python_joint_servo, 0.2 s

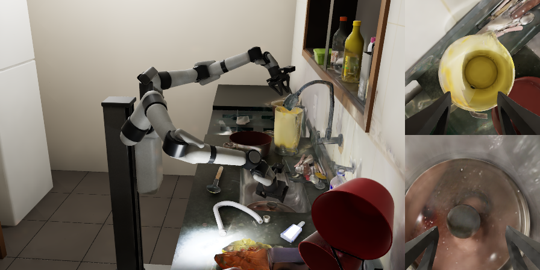R joints -55 51 -55 -84 31 28 -49, 582 -199 -7, 23 48 -85, 91 -42 0, 70. L joints -82 38 -34 -61 2 56 -79, 649 300 310, 44 -24 -87, -66 -74 -13, 48. Torso joints 589. Base. Camera 426 -1651 785, -9 94 -34, 100 9 0
right.servo_j([-0.959, 0.886, -0.962, -1.472, 0.535, 0.481, -0.854])
right.gripper.move(0.070)
left.servo_j([-1.437, 0.668, -0.601, -1.066, 0.034, 0.983, -1.386])
left.gripper.move(0.048)
torso.move(0.589)
base.move(0.000, 0.000, 0.000)

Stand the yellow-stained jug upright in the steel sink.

right.servo_j([-0.957, 0.888, -0.964, -1.474, 0.536, 0.481, -0.857])
left.gripper.move(0.050)
